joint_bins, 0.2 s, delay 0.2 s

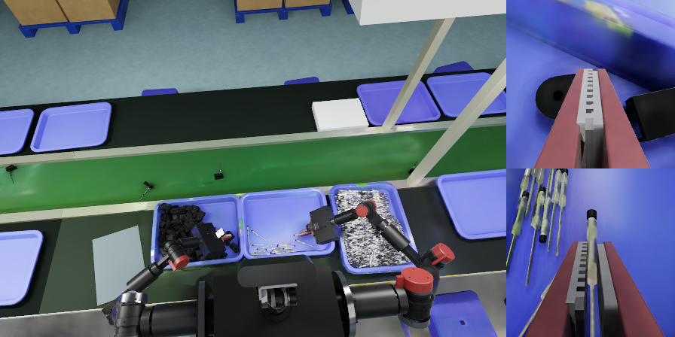R joints 136 -50 -142 -84 97 69 -68, 343 -180 46, 0 71 -71, 100 4 4, 5. L joints -90 -62 139 -122 -27 53 10, 361 148 40, 30 -66 -68, -90 -43 2, 0. Camera -99 41 1347, 52 -2 -85, -8 -100 -3

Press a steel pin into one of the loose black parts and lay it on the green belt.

129 129 129 126 128 129 130 0 128 128 128 128 128 128 128 0
